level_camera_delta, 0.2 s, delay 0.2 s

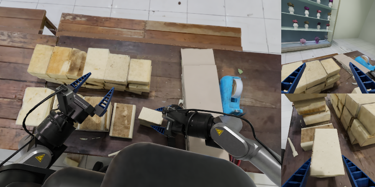R 63 771 137, -76 61 23, 29 1 96, 65. L -135 583 221, 59 5 81, 80 -17 -58, 100. Camera 883, 0 95 30, 100 0 0

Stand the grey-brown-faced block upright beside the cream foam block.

R535464489501500499518 L500500500
